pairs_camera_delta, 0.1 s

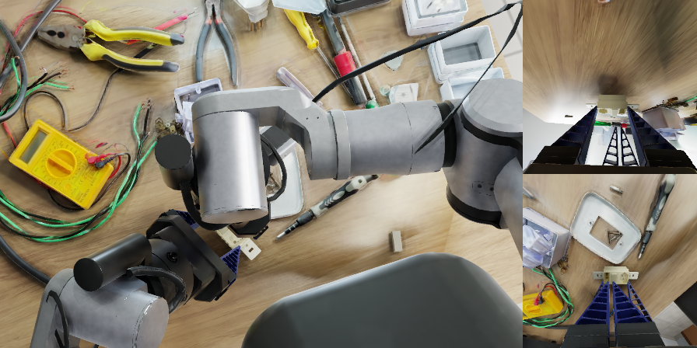R -44 50 1062, -1 19 98, 72 68 -12, 8. L -56 83 1088, 36 -18 92, -69 -71 13, 56. Camera 1119, 0 -18 -98

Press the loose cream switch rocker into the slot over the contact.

R: position x=+64 y=+0 z=-3 rotation rx=+0.0 ry=-1.6 rz=-9.1 grip=-1 | L: position x=+0 y=+0 z=+0 rotation rx=+0.1 ry=-0.1 rz=+0.1 grip=-41
